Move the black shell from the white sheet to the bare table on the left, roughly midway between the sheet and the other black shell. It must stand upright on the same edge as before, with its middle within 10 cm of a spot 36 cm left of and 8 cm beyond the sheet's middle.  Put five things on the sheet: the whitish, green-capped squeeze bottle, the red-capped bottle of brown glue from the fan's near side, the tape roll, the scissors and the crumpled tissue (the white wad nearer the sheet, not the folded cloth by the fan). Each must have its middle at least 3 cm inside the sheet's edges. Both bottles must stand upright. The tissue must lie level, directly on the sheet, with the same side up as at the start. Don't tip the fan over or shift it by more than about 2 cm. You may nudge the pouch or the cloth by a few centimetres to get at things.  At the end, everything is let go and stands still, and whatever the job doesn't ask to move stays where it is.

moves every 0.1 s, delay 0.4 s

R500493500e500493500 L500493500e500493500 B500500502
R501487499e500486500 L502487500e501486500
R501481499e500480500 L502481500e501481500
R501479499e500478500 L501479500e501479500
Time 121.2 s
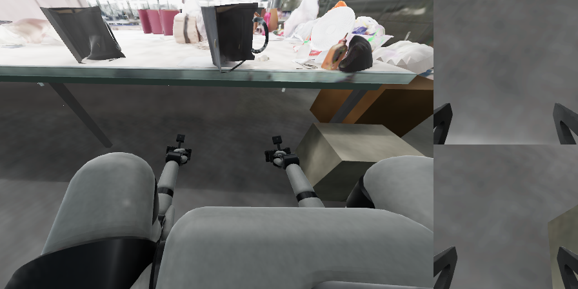C545 R585652384516564575597477499089e571600266 L438652386484566574597523501089e451599269

R501479500e500478500 L501479500e501478500
R501478500e500478500 L502479500e501478500
R501478499e500478500 L501478500e501478500
R501479499e500478500 L502478500e501478500
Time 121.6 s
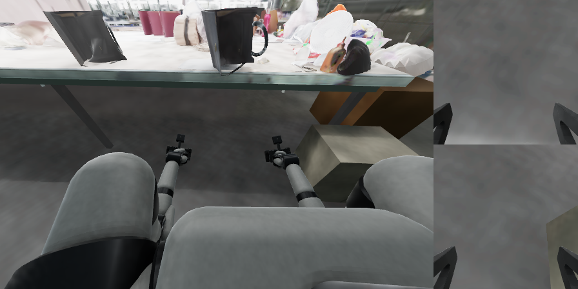C546 R592653382517564575597477498089e578602264 L445653385485566574597523500089e458601267

R501479499e500478500 L501479500e500478500
R501479499e500478500 L501479500e500478500
R501479499e500478500 L502478500e501478500
R501479499e500478500 L502478500e501478500
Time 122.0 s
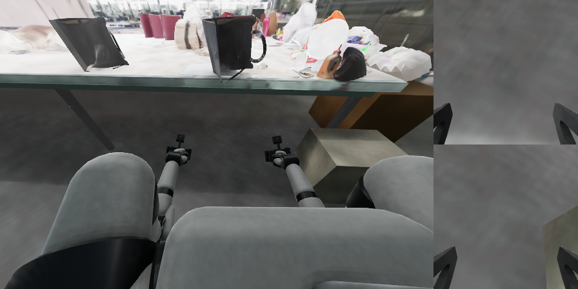C546 R586656384517564575597477497089e570605267 L439656388485566574597523499089e450604271

R501479499e500478500 L501479500e501478500
R501479499e500478500 L501479500e501479500
R500479499e500478500 L502478500e501478500
R500479499e500478500 L502479500e501478500
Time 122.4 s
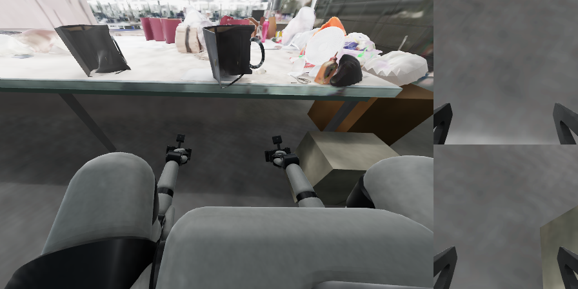C545 R588652383517564575597477498089e573601266 L441652387485565574597523500089e453600270

R500479499e500478500 L502479500e501478500
R501479500e500478500 L501478500e500479500
R501479500e500478500 L501478500e500479500
R500479499e500478500 L502479500e501478500
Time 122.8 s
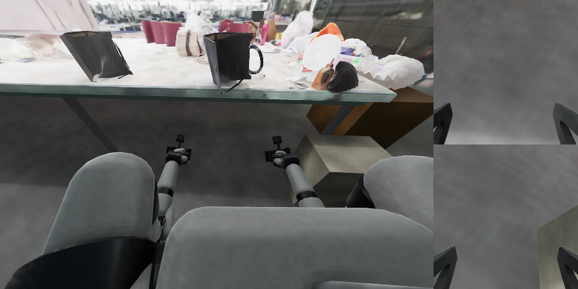C546 R595652382517564575597477498089e581600265 L449651385485565574597523500089e461600268

R500478500e500478500 L501479500e501478500
R500479499e500478500 L501479500e501478500
R500479499e500478500 L502479500e501478500
R501479499e500478500 L502478500e501478500
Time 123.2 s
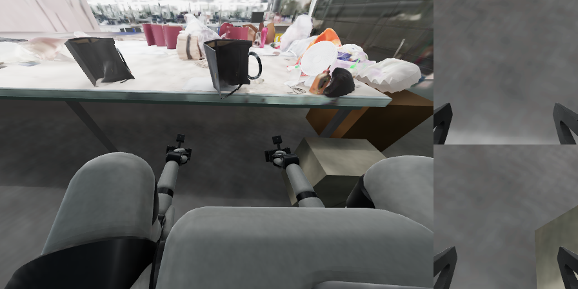C546 R590655382516564575597477498089e576604264 L443655384484565574597523500089e456603267

R501479499e500478500 L502478500e501478500
R501479500e500478500 L502479500e501478500
R500479500e500478500 L502479500e501478500
R500479499e500478500 L501479500e501478500
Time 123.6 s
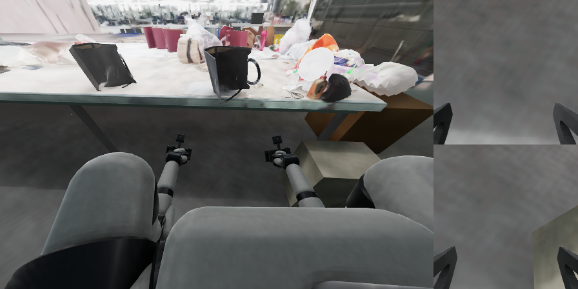C546 R586653383516564575597477499089e573601265 L440652384484565574597523501089e453601267

R500478499e500478500 L501478500e501478500
R501479499e500478500 L502478500e500478500
R501479500e500478500 L502479500e500479500
R500479500e500478500 L501479500e501479500
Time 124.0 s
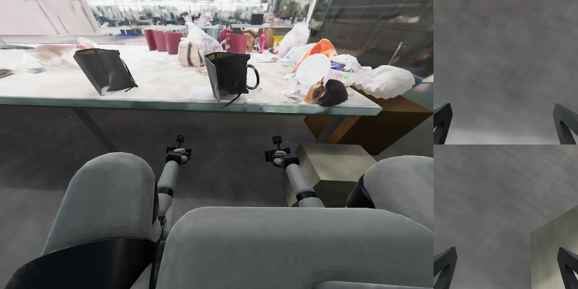C546 R588654383517564575597477498089e574602265 L442653386485565574597523500089e454602269

R500479499e500478500 L501478500e501478500
R501478500e500478500 L502478500e501478500
R501478499e500478500 L502479500e501478500
R500479499e500478500 L502479500e501478500
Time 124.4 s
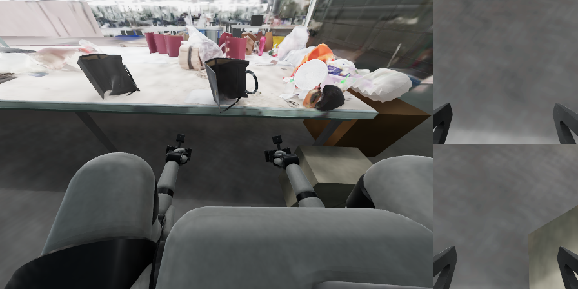C545 R587653386516564575597477499089e574602268 L440653387484565574597523501089e454601270

R500479500e500478500 L501479500e501478500
R500479500e500478500 L501478500e501478500
R500479499e500478500 L502478500e501478500
R501479499e500478500 L502479500e501478500
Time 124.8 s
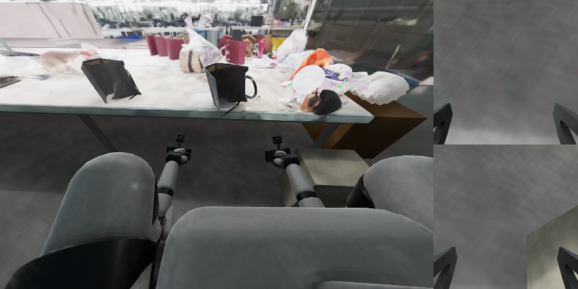C545 R590652384516564575597477499089e577600266 L444651385484565574597523501089e457600268

R501479499e500478500 L502479499e501478500
R500479500e500478500 L502479500e500479500
R500479499e500478500 L501479500e501479500
R500479499e500478500 L501479500e501479500
